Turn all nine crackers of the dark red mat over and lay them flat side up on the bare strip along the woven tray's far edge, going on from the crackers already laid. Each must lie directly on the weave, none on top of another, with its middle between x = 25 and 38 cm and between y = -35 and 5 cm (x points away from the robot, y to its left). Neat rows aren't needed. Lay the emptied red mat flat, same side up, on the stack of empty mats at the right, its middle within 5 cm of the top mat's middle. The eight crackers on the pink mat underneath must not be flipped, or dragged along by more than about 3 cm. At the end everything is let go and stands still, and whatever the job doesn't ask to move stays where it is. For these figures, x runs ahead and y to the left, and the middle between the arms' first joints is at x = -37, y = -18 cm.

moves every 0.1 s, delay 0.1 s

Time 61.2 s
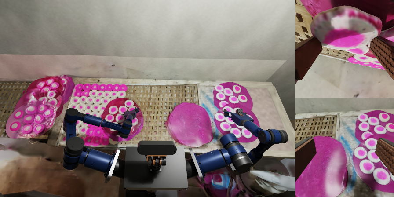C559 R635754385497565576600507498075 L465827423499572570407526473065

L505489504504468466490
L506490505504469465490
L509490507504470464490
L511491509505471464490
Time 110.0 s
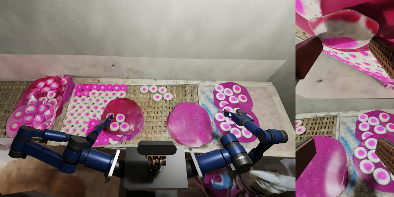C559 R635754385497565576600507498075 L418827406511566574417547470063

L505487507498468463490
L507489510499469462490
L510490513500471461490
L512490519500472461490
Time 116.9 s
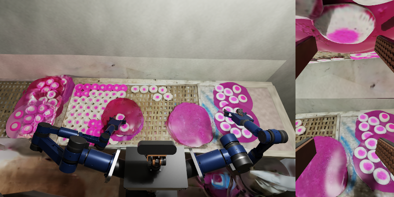C559 R635754385497565576600507498075 L440831407514567573402497521075

L501504501500500500470
L500500498500500500470
L500499498500500500479
L500500500500500500486
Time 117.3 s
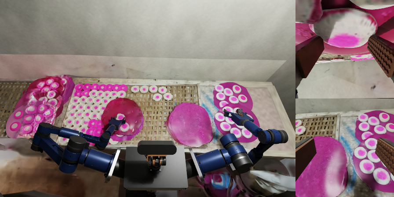C559 R635754385497565576600507498075 L441832407514567573402497521060

L500500500500500500486
L499500500500500500486
L500495500
L500489500
L500489500498491490490
L500491501496482481490
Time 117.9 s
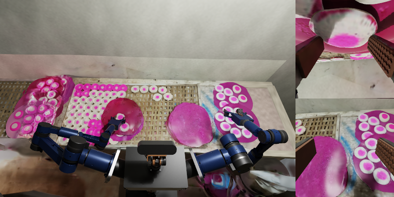C559 R635754385497565576600507498075 L440830407514567573402501518060

L501490501496476473490
L502488502496471467490
L503488503495469465490
L505488505496468462490
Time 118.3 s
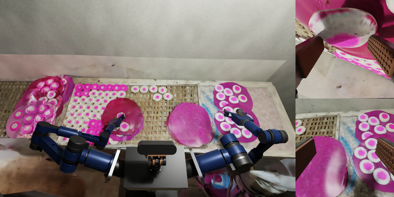C559 R635754385497565576600507498075 L441826407514566574413543477060

L506489507497469461490
L508490507497470462490
L511491511497471461490
L514491514498471459490
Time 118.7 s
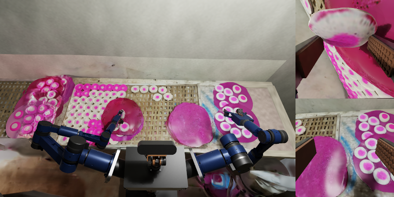C559 R635754385497565576600507498075 L444821410515561577473578443060

L519491519499472458490
L524492522499474458490
L532494530500476457490
L538496536500477456490
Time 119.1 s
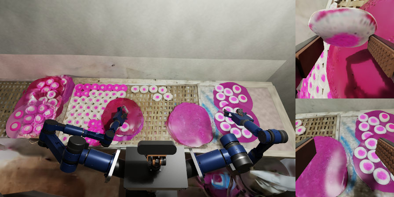C559 R635754385497565576600507498075 L453818419518552583550568447060

L545498542500482460490
L549499546501486466490
L547502548501490474490
L551503547501494478490
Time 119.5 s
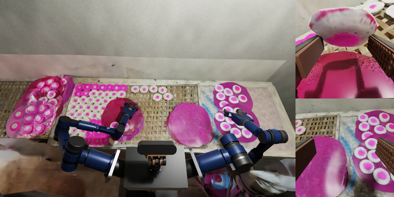C559 R635754385497565576600507498075 L471817438521541589591526467060

L548506547501496483490
L548508547501498487490
L544511543501499492490
L540513538501499495490
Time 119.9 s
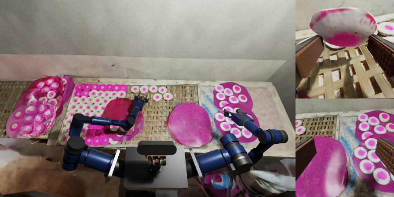C559 R635754385497565576600507498075 L491821459525534591596504472060

L529517528500500497490
L520519519
L509518510
L501516503499500500490
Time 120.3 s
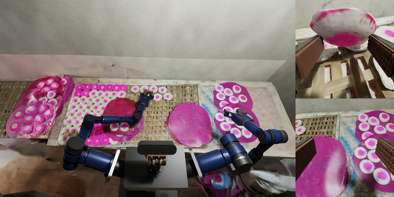C559 R635754385497565576600507498075 L501828470525533591596500473060

L499514494496500501490
L497510489494500502490
L497508488493500502490
L496508488493500502490
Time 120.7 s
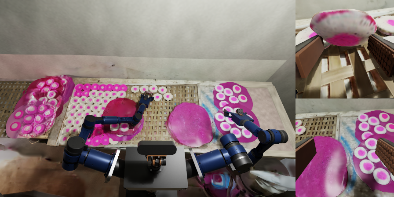C559 R635754385497565576600507498075 L501833468525539589596500473060

L497507491495500501516
L498506495497500501516
L499503498499500501513
hold
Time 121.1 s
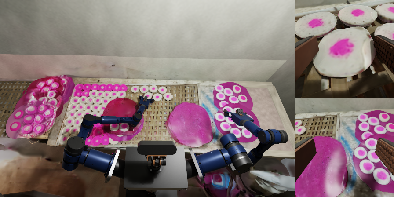C559 R635754385497565576600507498075 L500836464524545586596500473073

hold
hold
L498499495
L497497489
